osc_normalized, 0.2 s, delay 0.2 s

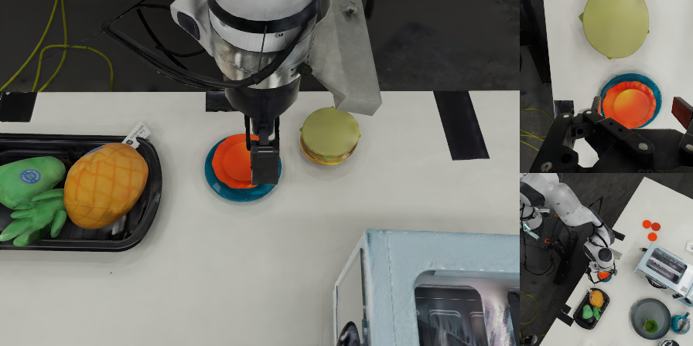R 588 -194 54, 1 0 -100, 98 -19 1, 88. Camera 873 -268 564, -44 12 -89, 24 97 1

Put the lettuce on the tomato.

[-0.005, 0.141, -0.029, -0.006, -0.002, 0.228, -1.00]
